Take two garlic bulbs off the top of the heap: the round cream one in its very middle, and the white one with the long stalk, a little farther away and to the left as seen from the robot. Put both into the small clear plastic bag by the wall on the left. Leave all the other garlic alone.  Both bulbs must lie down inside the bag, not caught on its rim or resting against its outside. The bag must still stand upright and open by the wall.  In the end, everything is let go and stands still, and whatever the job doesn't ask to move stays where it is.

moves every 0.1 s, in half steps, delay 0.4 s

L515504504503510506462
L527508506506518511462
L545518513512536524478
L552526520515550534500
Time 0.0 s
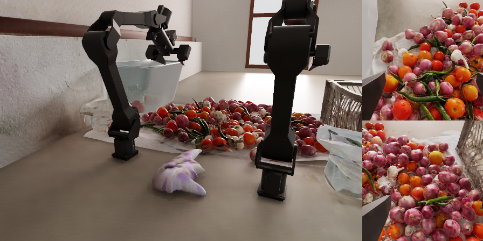C518 R597524460536563569589500454086 L492522514533565568590499456087

L550532523516558538508
L544528523518560538500
L540526520518560538500
L538528520518558538500
L533528519518558538500
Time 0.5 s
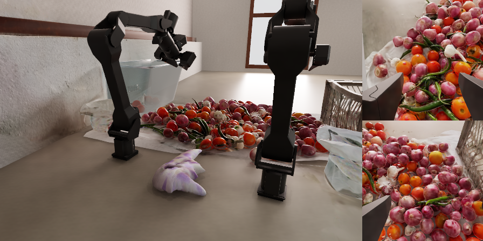C518 R597524460536563569589500454086 L503528517541568561569521430047

L533526519518558538500
L533524517518560536500
L531526519518558538500
L529526518516558538500
L529526518518558538500
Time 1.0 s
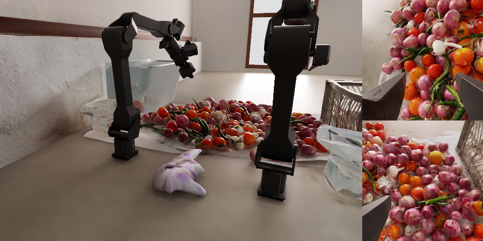C518 R597524460536563569589500454086 L512535523547574548515546413047

L529524518518560538500
L529526520518558538500
L529528520518558536500
L529530520518558538500
L531530519518558538500
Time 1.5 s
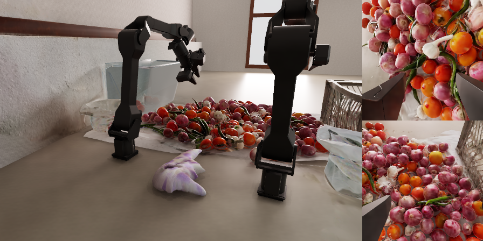C518 R597524460536563569589500454086 L521542528543584532450552430047

L530532522518560538500
L530538524518558538500
L530544526518558538500
L530552526515552534500
L526554526513546530500
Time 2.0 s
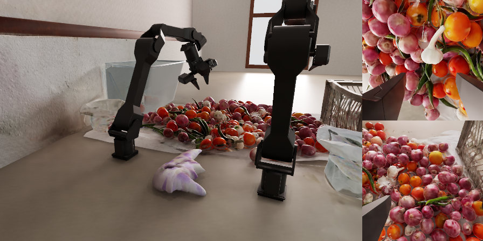C518 R597524460536563569589500454086 L528550532532591526413539469047

L519544519509526517500
L510530513503508506500
L503514506
hold
hold
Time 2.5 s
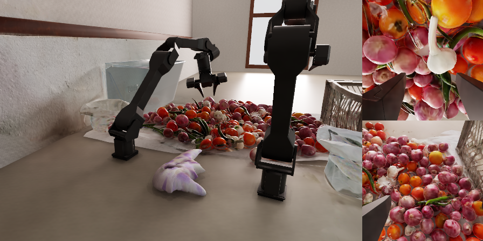C518 R597524460536563569589500454086 L535563537517595525402514513047

hold
L492506499500498498500
L483514497499494496500
L484526500497492496500
L488530504498492498500
L497524505
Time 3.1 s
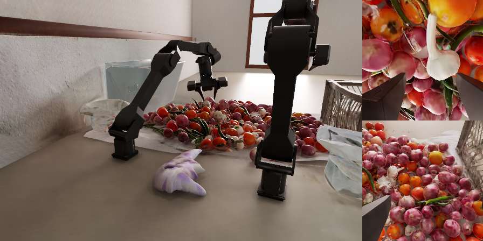C518 R597524460536563569589499454086 L535565537518595525402515511047

L501520504
L501510504
L498506502
hold
hold
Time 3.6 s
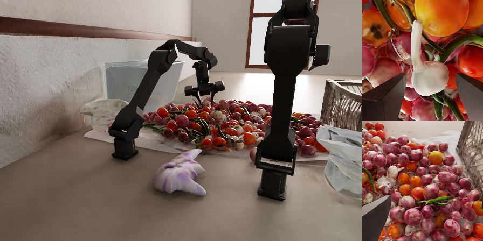C518 R597524460536563569589499454086 L533571538518595525402517507047

hold
L500500500500500500476
L500500500500500500476
L500498500502500498489
L498500500500500500493
L500500500500500500493
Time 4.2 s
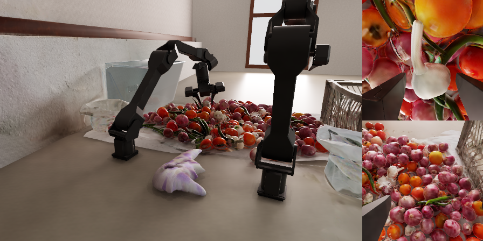C518 R597524460536563569589499454086 L533572538518595525402517507036

L500500500500500500493
hold
hold
hold
hold
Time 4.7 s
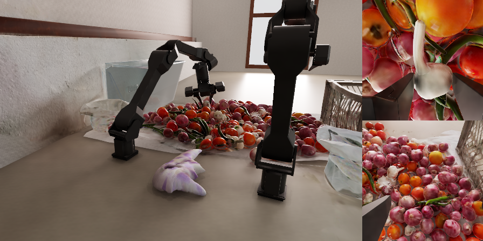C518 R597524460536563569589499454086 L533572538519595525402517507032

L497486496
L495472493
L487438484500492498490
L480408477501486496490
L459398460500462490490
L443402444500444484504
L429434434497432482500
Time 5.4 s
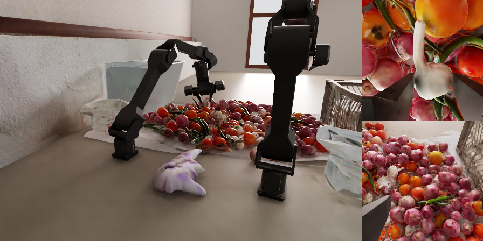C518 R597524460536563569589499454086 L532567536518595524402517506032

L421460435497430482500
L421482435495430483500
L426488439497430480500
L428492442499430480500
L431494444499430482500
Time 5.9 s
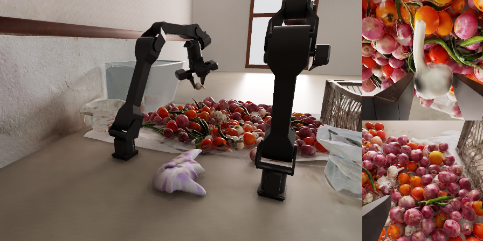C518 R597524460536563569589499454086 L517546523514594532412527461031

L431494446497430482500
L433494446497430482500
L431494448497430482500
L430494452497430482500
L426496457497430480500
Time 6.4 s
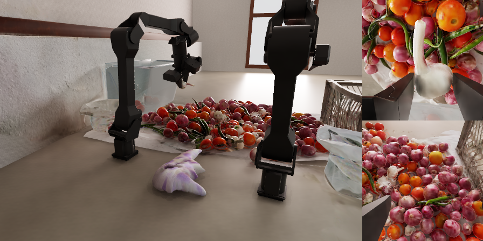C518 R597524460536563569589499454086 L499543509506592538455537419031

L423496459499430482500
L420498466499430482500
L416498471497430482500
L409500476497430482500
L406500480497430482500
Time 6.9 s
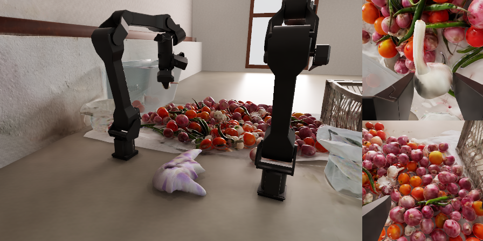C518 R597524460536563569589499454086 L480542497496593537515537409031

L399504489497430480500
L392504497497430480500
L386506508497436482500
L385506518500440484500
L402506519500460490500
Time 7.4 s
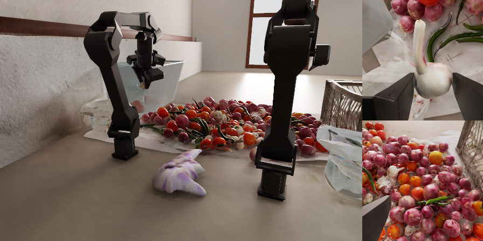C518 R597524460536563569589499454086 L457542491488595530571530436031

L418504521501478494500
L446502515500494498500
L465502510
L487498506
L494498503
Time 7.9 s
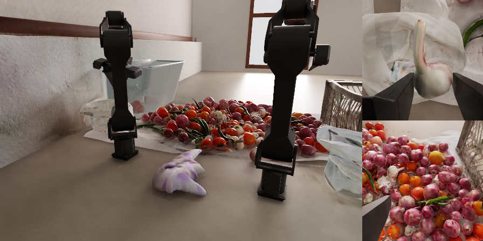C518 R597524460536563569589499454086 L431544494487596523594519471031

hold
hold
hold
L492510501498498498500
L482524501494496499500
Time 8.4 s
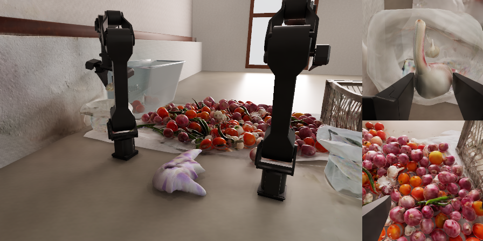C518 R597524460536563569589499454086 L426544495488597523594519471031

L469548499481492497500
L461566498471488496500
L474578500475490496500
L488580500486494498500
L494582501494496501500
L498582500
L500566500
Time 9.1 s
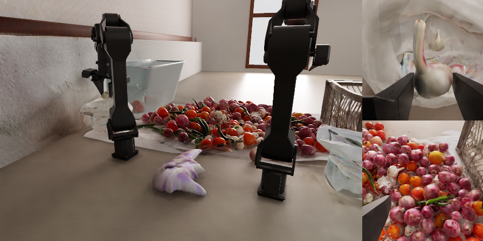C518 R597524460536563569589499454086 L420557495489599506596512475031

L500552500
L500536500
L498528500
L500516500
L500506500
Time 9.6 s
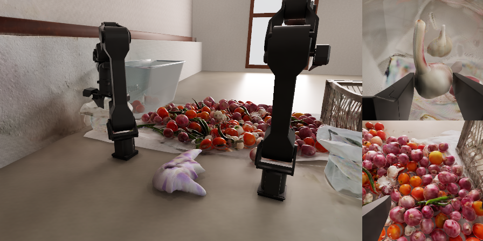C518 R597524460536563569589499454086 L420574495489599504596511476031

hold
hold
L500500500500500500514
L500498500500500500513
L500498500500500500509
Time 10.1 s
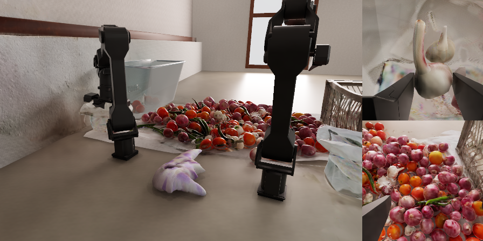C518 R597524460536563569589499454086 L420578495489599504596511476031

hold
hold
hold
hold
hold
hold
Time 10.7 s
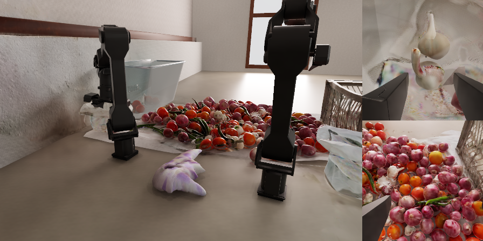C518 R597524460536563569589499454086 L420578495489599504596511476043

L500484498
L502468498
L504432497
L506402497
L515378494
L525370490
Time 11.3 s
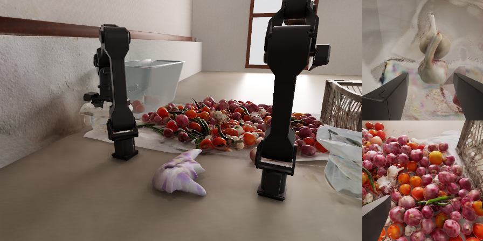C518 R597524460536563569589499454086 L420575495489599504596511476043

L569406485502502498500
L610444479504504497500
L634478475502504498500
L638486476502506498500
L641494482502506498500
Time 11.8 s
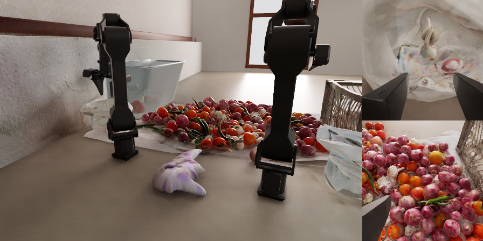C518 R597524460536563569589499454086 L426547493489599505596512475043

L640496488502506498500
L641500496504506499500
L640504502504506499500
L639508511504506497500
L638510517504506497500
